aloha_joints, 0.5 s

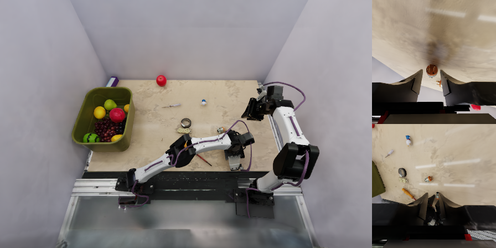R joints -2 93 81 -48 -21 10, 378 -252 183, 48 33 -81, 0 -92 -38, 33. L joints -67 149 133 -56 -5 104, 267 -212 25, 18 -24 -95, -14 95 -27, 46. Camera -163 31 953, 51 4 -86, 9 -100 1
[-1.171, 2.602, 2.322, -0.984, -0.082, 1.815, 0.54, -0.036, 1.625, 1.422, -0.832, -0.362, 0.166, 0.38]

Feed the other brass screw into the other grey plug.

[-1.149, 2.260, 1.894, -0.711, -0.086, 1.614, 0.54, 0.101, 1.691, 1.464, -0.879, -0.119, 0.476, 0.44]
